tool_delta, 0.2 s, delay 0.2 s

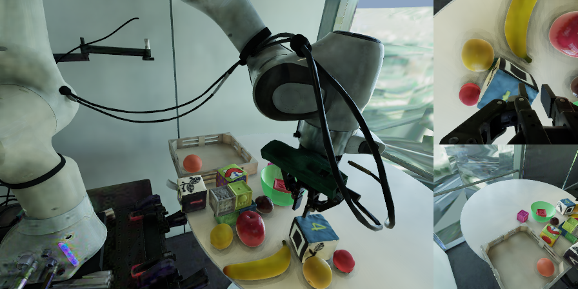R 204 345 352, 2 100 5, -61 -3 80, 22. Camera 493, 2 47 88, 100 -4 0

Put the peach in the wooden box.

R510445531496494431559
